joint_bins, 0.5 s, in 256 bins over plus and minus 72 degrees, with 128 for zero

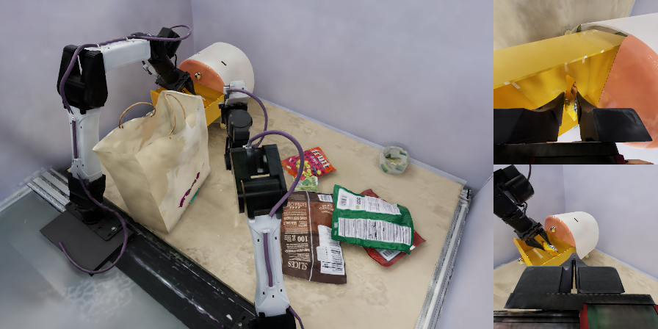R joints 45 131 85 61 0 0, 464 157 221, 68 69 25, 71 -71 -1, 0. L joints 10 113 99 -50 2 -78, 476 348 146, 42 5 -91, 91 -6 42, 23. Camera -184 -364 819, 56 39 -73, 58 -82 0

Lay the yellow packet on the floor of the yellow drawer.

128 128 128 127 128 128 0 128 128 128 127 128 128 108
